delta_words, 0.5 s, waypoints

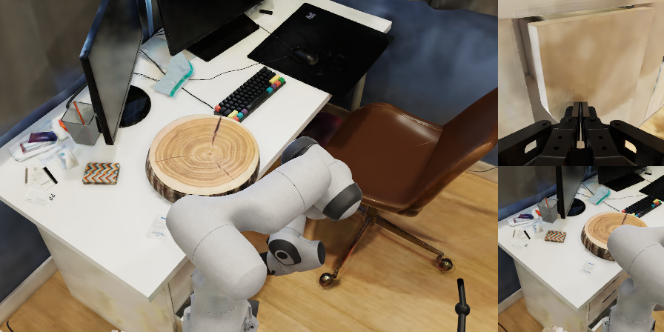R -43 1587 920, -79 59 17, 51 79 -34, 1. Camera 1304, 0 76 65, 100 0 0

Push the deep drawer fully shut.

R left 25 up 1 away 17 tipaway 0 close 1
